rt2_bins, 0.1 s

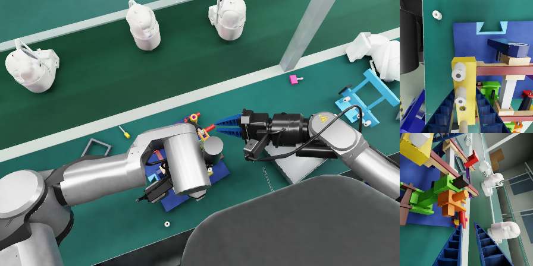R 392 -125 134, 45 80 -38, 52 11 85, 19. L 273 1 120, 0 0 -100, 98 21 0, 30. Camera 144 23 878, 31 -11 -94, -33 -95 0

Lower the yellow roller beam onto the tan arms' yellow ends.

0 128 128 128 128 128 128 207 128 128 128 128 128 128 253
